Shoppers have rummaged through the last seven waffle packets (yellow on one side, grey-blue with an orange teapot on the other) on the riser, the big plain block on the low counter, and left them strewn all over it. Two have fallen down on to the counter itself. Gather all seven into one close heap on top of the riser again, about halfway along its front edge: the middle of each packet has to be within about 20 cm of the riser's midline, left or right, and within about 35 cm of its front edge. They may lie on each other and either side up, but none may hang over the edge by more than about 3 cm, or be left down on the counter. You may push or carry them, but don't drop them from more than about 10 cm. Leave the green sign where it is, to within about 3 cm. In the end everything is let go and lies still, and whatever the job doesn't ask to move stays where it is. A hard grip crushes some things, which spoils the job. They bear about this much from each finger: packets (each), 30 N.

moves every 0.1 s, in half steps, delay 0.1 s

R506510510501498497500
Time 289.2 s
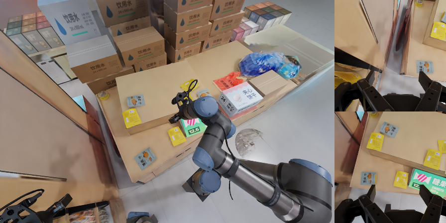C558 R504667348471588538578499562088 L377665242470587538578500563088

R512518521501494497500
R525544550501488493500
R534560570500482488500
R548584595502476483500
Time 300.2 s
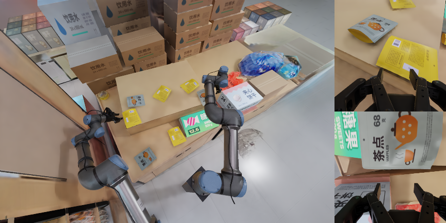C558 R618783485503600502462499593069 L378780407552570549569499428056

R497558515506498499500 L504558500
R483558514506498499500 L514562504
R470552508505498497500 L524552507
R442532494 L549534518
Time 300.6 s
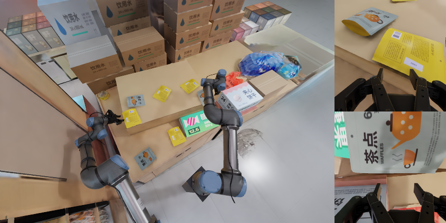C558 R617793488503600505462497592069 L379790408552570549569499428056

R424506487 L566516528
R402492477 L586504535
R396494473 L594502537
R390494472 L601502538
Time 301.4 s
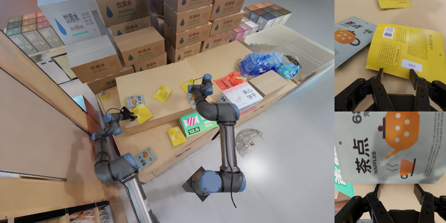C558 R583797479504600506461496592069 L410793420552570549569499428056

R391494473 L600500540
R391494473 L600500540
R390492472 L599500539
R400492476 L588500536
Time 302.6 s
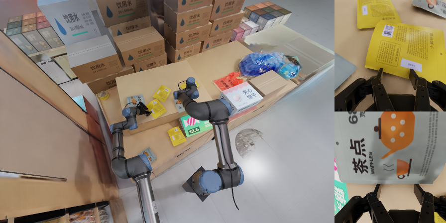C558 R547797469504600506461496592069 L444794433552570549569499428056

R499494503 L498494501
R498496501 L498494501
L499494503
L499496503
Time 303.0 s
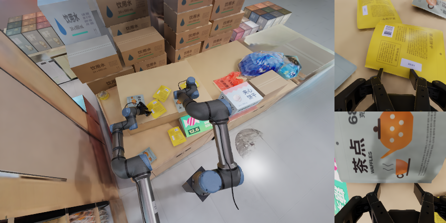C558 R547796469504600506461496592069 L444794433552570549569499428056

hold
hold
L501506497
L501504497
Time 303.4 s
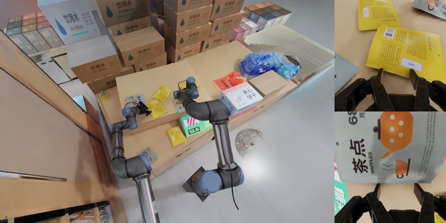C558 R547796469504600506461496592069 L443793433552570549569499428056

hold
L499496503
L499496503
hold
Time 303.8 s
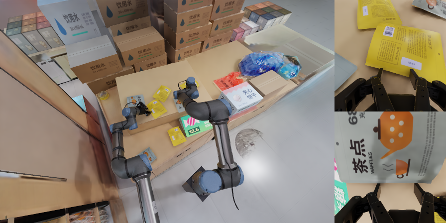C558 R547796469504600506461496592069 L443793433552570549569499428056

L501506497
hold
hold
hold
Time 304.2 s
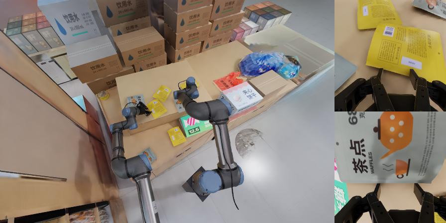C558 R547796469504600506461496592069 L443793433552570549569499428056

hold
R503490501 L497484499
R504482503 L494468497
R508460502 L489444483497496502500
R514444504 L484428472494494501500
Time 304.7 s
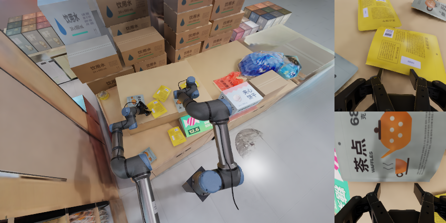C558 R547794469504600506462496592069 L443791432552570548569498428056

R521430513503498498500 L491442439482484501500
R526432522505498497500 L498464414475478500500
R534446541510494494500 L510506378467466502493
R541460553514494492500 L521530365463462504493
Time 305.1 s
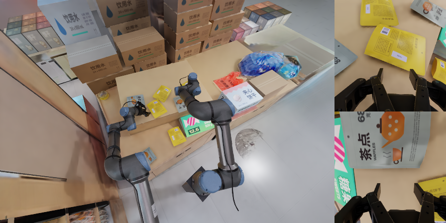C558 R551782472506599508460495592069 L442783420546576545577490437056

R546480570521490488494 L525552351462456505491
R549494576523490487494 L524552354462456505500
R551502579522488486491 L525556351463454507500
R553500578522488486500 L526554353464452509500
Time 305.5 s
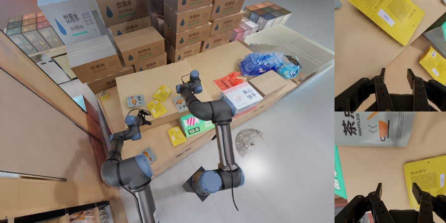C558 R559778484511597522454486588064 L446792394533588535591481463047

R551502579521488484494 L525558351467450511500
R551502579523488483500 L525558351470450512500
R551504579523490483494 L525562351473450513493
R551504579523490483500 L525560351474448515493
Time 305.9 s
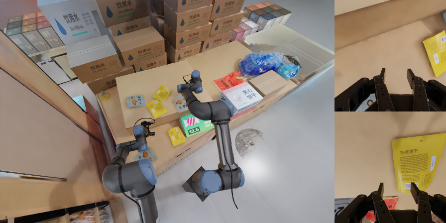C558 R568777499519591536446479582057 L451803366517596524599483498046

R551504579521490484495 L525562351476448518491
R551504579520490482500 L525560351478448519500
R552508577520490482495 L523560352481448520500
R550508577522490481500 L525556351482446521500
